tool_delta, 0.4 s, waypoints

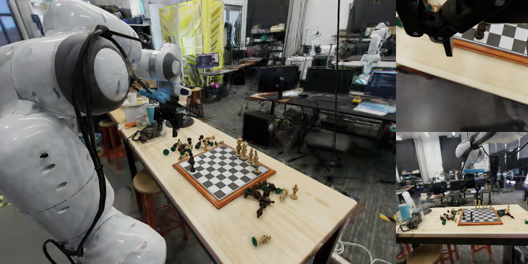R -145 343 716, -14 98 -14, 77 2 -64, 89. Camera 611, -2 43 90, 100 5 0

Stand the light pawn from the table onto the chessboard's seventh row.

R518533502499503502460
